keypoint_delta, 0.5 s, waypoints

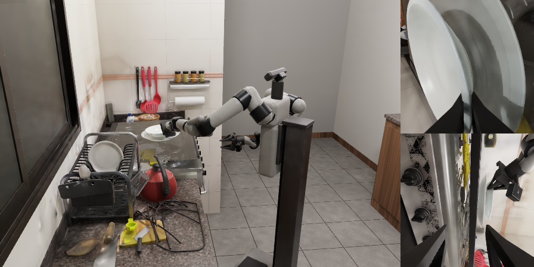R 128 796 2003, -99 15 -5, -14 -99 -2, 40. L -214 751 2056, -32 64 70, 32 77 -55, 6. Base. Camera 870, 0 34 94, 100 0 0

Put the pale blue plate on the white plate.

R500500500499496500500505500 L499513499499492507503502500 B500500501
